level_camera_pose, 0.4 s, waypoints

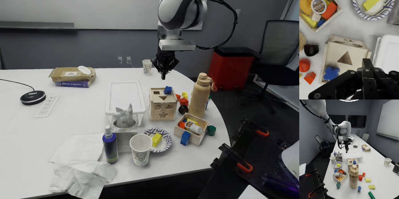R 75 322 672, -2 100 -4, -96 -3 -27, 0. Camera 605, 2 56 83, 100 -4 0
R519580418498600496404497473000

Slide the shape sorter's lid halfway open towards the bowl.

R516600438500600499400500491000
